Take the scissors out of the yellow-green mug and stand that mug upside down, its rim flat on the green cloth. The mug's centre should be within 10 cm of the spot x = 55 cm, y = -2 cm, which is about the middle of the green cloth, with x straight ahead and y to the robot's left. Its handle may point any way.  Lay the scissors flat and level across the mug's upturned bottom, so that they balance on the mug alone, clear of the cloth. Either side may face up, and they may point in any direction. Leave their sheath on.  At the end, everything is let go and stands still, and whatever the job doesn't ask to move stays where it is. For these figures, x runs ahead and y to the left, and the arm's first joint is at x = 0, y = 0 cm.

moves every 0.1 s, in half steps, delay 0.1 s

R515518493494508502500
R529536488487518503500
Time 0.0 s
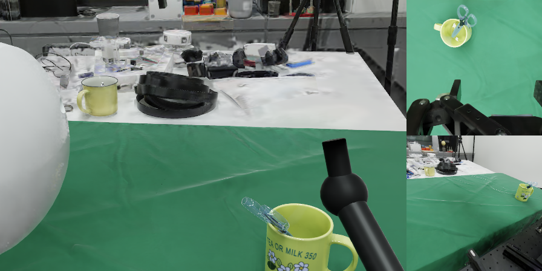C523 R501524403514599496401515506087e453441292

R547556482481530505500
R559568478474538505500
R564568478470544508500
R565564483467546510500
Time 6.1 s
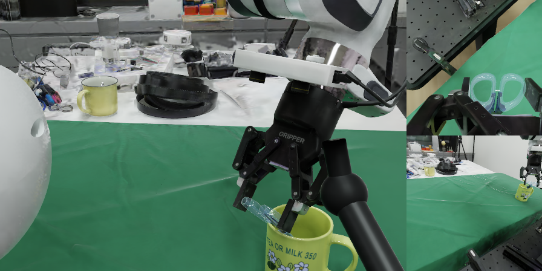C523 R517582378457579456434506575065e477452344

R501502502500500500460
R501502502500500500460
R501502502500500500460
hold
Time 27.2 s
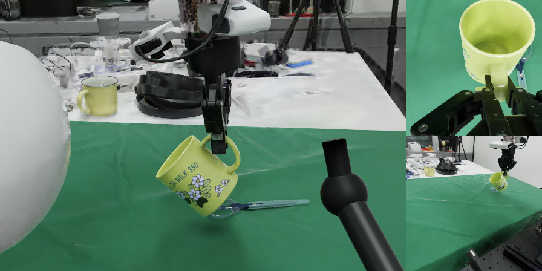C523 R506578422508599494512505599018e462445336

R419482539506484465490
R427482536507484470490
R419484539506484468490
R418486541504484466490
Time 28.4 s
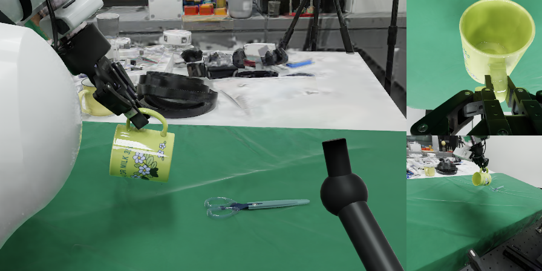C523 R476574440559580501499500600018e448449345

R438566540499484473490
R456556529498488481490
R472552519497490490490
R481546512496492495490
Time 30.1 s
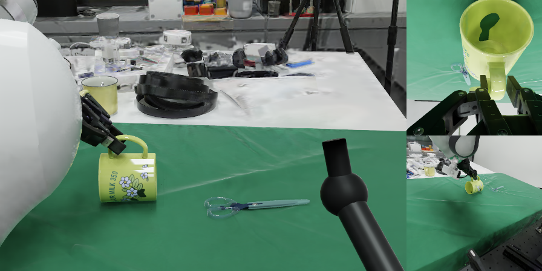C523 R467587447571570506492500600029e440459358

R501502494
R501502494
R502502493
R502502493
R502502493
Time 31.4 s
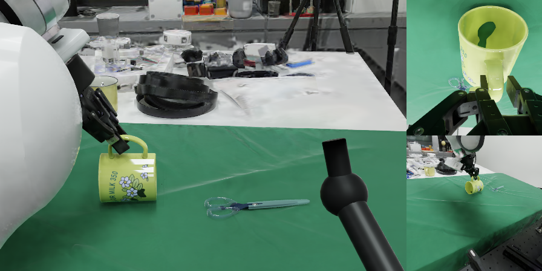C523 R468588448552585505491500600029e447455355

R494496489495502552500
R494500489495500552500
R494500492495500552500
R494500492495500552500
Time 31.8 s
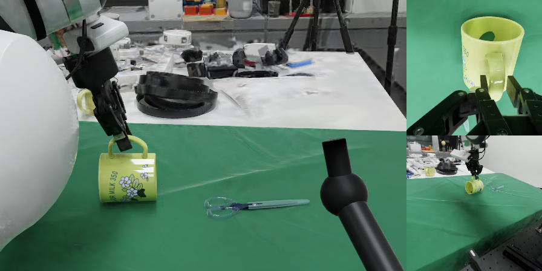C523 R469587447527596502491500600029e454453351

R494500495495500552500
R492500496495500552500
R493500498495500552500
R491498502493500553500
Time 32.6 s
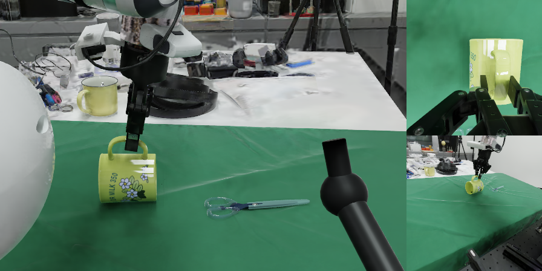C523 R471586444477597499491499600029e467453349

R486510521492500559500
R486514524492500559500
R486516524494500558500
R485514527493500550500
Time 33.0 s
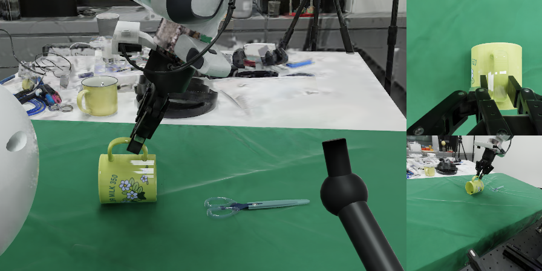C523 R472586443456590496491500600029e474456352

R485510527496500544500
R482506526496500531500
R480502526497500522500
R480498523497500515500
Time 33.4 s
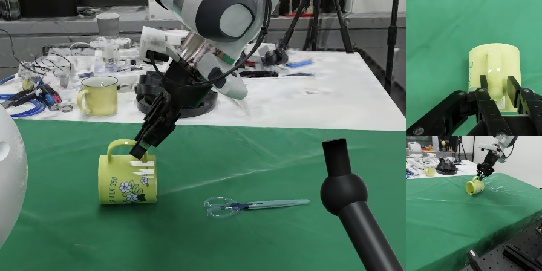C523 R472589444439579495491499600029e482462356

R480496520497500512500
R483496518496502511500
R485496517496502511500
R488500514496502508500
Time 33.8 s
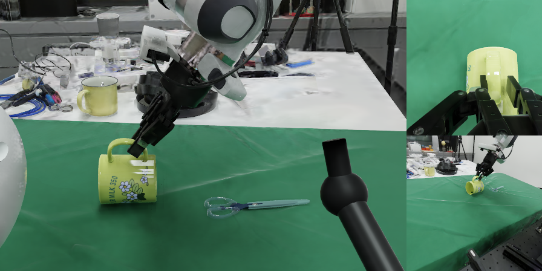C523 R471588445437578495490499600029e483464357

R493502510496502505500
R495504506
hold
hold
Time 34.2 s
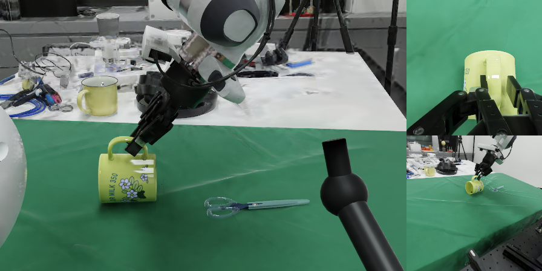C523 R470588446434575494491500600029e484466358

hold
R500496497
R500498497
R502498496
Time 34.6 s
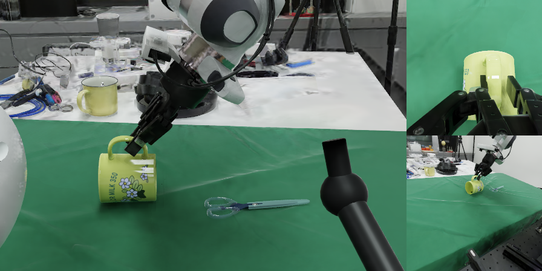C523 R470589447434575494491500600029e484466358

R502498496
R502498496
R502498496
R502498496
R502498496502500499470
R502498496502500499470
R502498496502500499474
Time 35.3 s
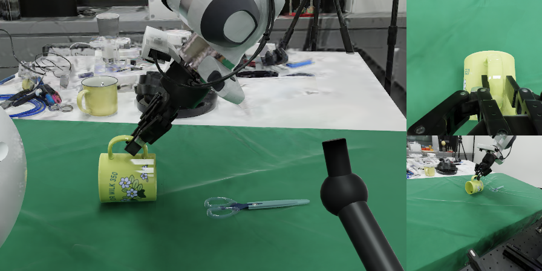C523 R470589447434575494492501600022e484466358

R501498494502500499481
R501498494502500499481
R501498494502500499481
R502498496
hold
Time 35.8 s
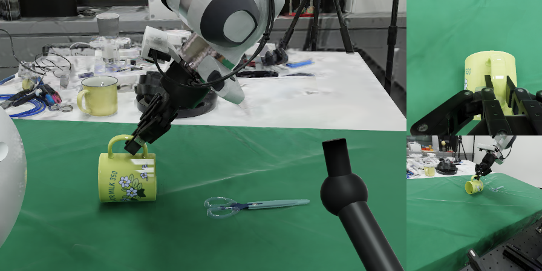C523 R469588446434575494492501600018e484466358

hold
hold
R498484501500498497490
R496470501501498494490
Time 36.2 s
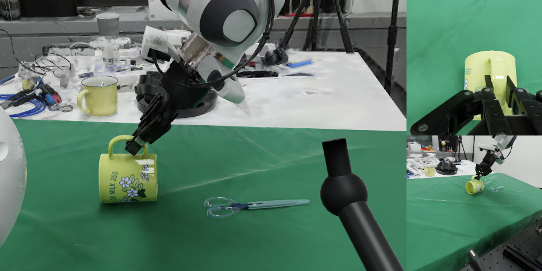C523 R470588446435576494492501600018e484465358

R490462500502498483490
R483460498501500472490
R478468494501500459490
R473474491499500450490
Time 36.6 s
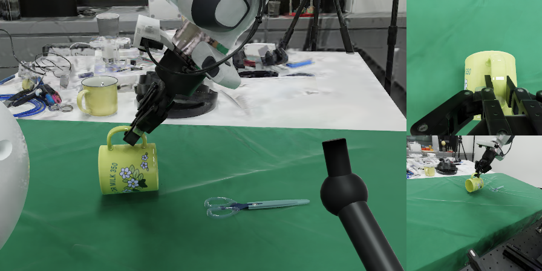C523 R469584447440580496491498600018e479461355

R473480488501500446490
R475484487500502444490
R480490487503502445490
R484494489503502445490
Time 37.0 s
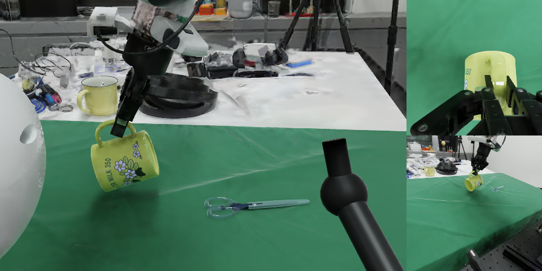C523 R464581447463593497490500600018e469454351

R484498492503502445490
R484500495503502445490
R483504498506502445490
R484506502507502447490
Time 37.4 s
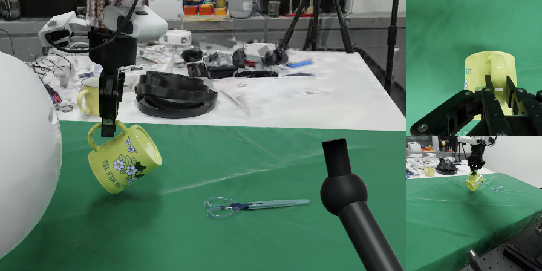C523 R461581445490599498490501599018e460450347

R485510504507502447490
R486512505507502447490
R488516507507502447490
R487520510507502447490
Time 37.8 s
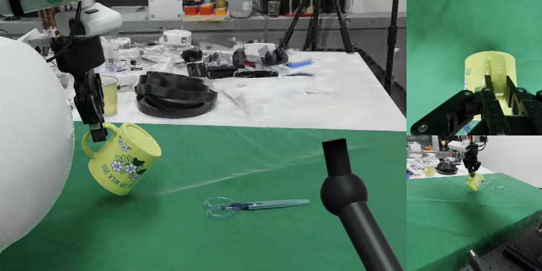C523 R458583444517598500491501600018e454450347

R490526510506502445490
R494534515506500445490
R495540519504500444490
R496542528504500444490
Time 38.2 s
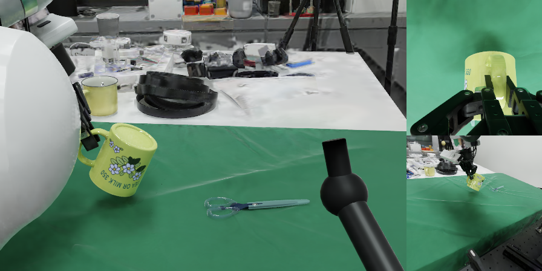C523 R456585441542591503491501600018e448451349

R497544535506500442490
R498546540506500442490
R498546540507500450490
R499542541505498458490
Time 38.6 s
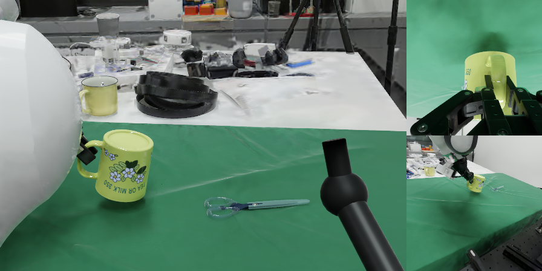C523 R455590440563577504492501600018e441457355

R501534540506498468490
R505526539504498476490
R505522536504498482490
R504520535502498486490
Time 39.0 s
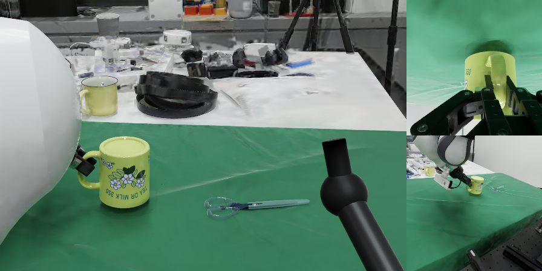C523 R455595441572569505493501600018e435463361

R502518532503496488490
R500520530501496489490
R499522528501496489490
R499518528503496490490
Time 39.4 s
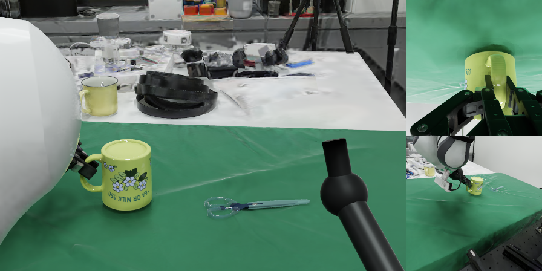C523 R455597441573568505493501600018e434464362

R499514528503496490490
R499510528503496490490
R499510528503496490490
R499508528501496492490
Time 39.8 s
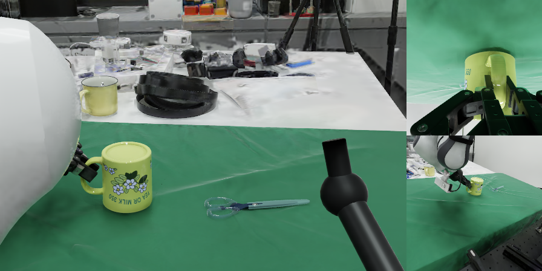C523 R455598441574567505493501600018e434465363

R498508527501496492490
R497508522501498492521
R498508517501498494521
R499506508500500497521
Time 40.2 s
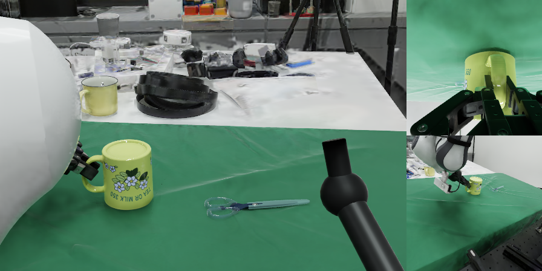C523 R455598444575566506492501600018e433467364

R498508501500500500513
R500508497
R501506494
R499504496
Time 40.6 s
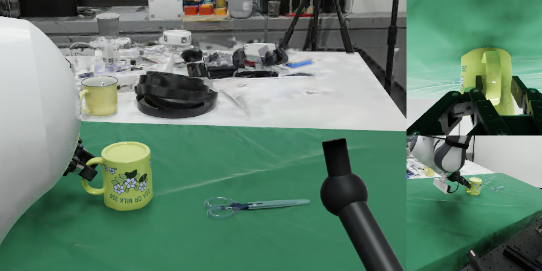C523 R455599446577564506491500600039e432468366

R499502496
R499502496
R499502496
R499502496
R499502496
R499502496
R499502496
R499502496
R499502496
hold
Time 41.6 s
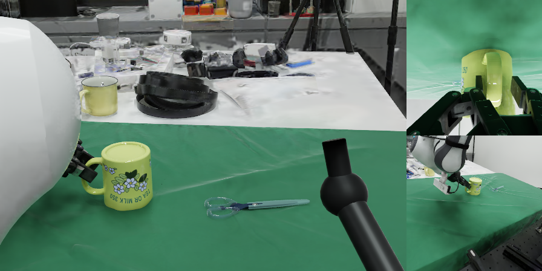C523 R455599445577564506491500600039e432468366

hold
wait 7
R478476497
R456456496
R442420494499500511500
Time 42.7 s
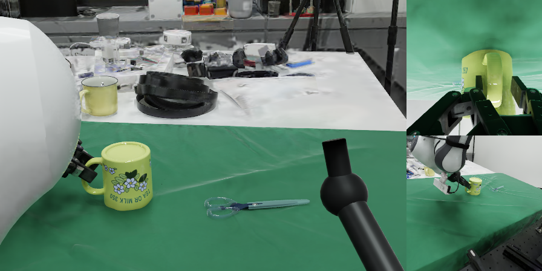C523 R454599445576564507491500600039e433467365

R436390489496498518500
R482392483493496523540
R532406476492496526540
R564434471491496527540
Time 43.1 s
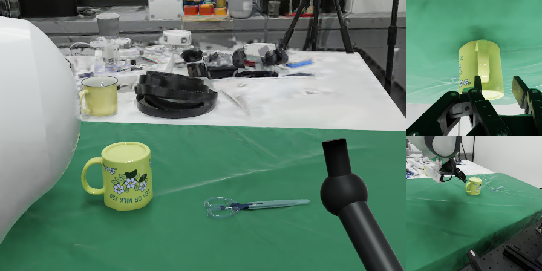C523 R447586446570571508491498600047e435460358

R582464469492496529535
R588484470490494530526
R586494471492494529516
R585498473490492530507
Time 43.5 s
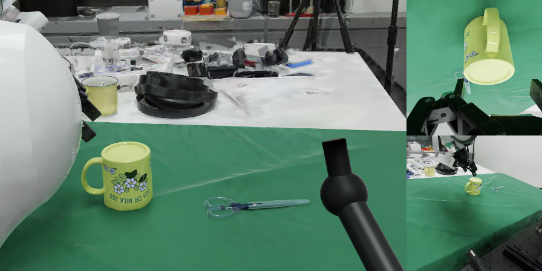C523 R460580444559581507491498600084e444452349

R584500475492492532500
R581498478493492530500
R584500481493492530500
R584500481493492530500
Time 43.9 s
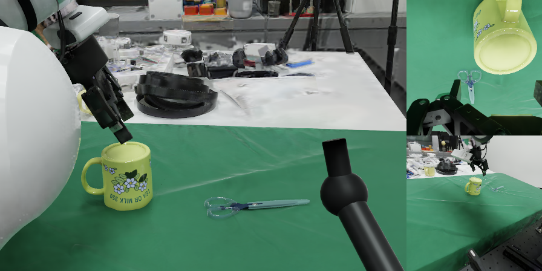C523 R474580441545589506489499599088e452449345

R582502482493492530500
R583508484493492530500
R585512485493492530500
R581516488492492529500
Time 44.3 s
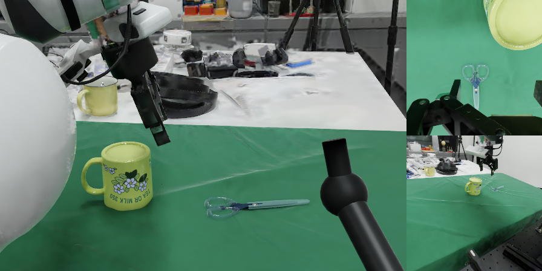C523 R488581439530595504488499599088e458448342

R580526489494492528500
R576538494494492528500
R570548499492492526500
R546544507495492519500
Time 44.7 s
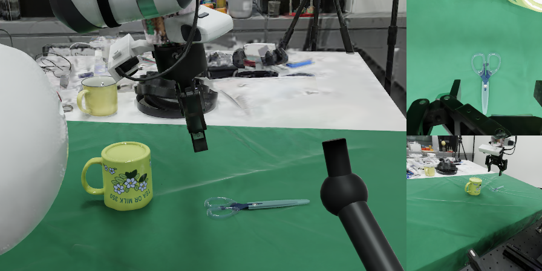C523 R501582434516599503487499599088e463448342

R529552518495492516500
R513556523495492516500
R507558525494492515500
R508554524495494514500
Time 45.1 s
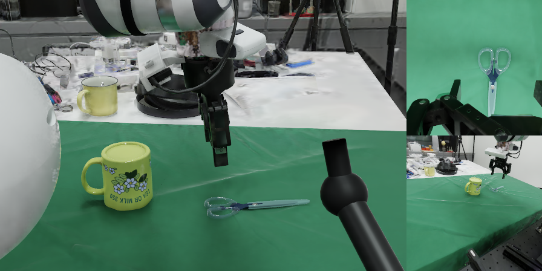C523 R507588433508600502486499599088e467450345

R508548524496494511500
R506542524497494510500
R501538522496494508500
R499536521498496507500
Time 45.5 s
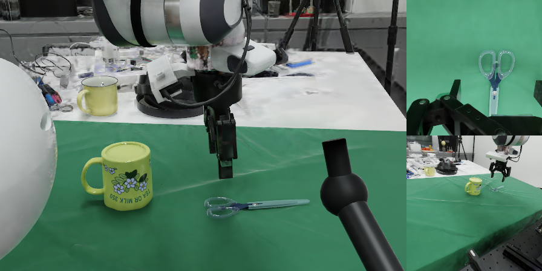C523 R509593433504600501485500599088e470453349

R497534522498496507500
R497534522498496507500
R496530521498494507500
R499526521498496507500
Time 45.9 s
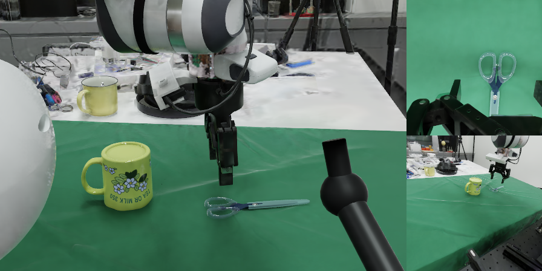C523 R508596433502600500485500599088e471454350

R497520520498496504500
R497516520498496504500
R497516520498496504500
R497516520498496504500
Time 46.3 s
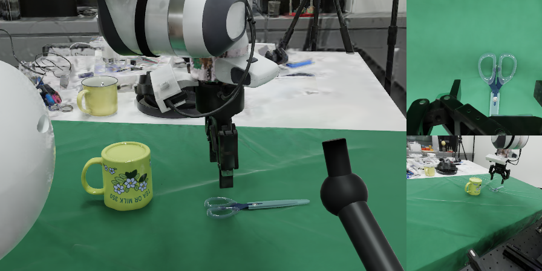C523 R509597433502600500484500599088e472455351

R498514517
R500512510
R500506503
hold
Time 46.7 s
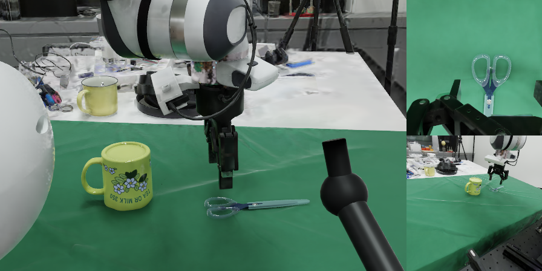C523 R508599436500600500483500599088e473457353

R498496497
R498494497
R498494497
R499496496
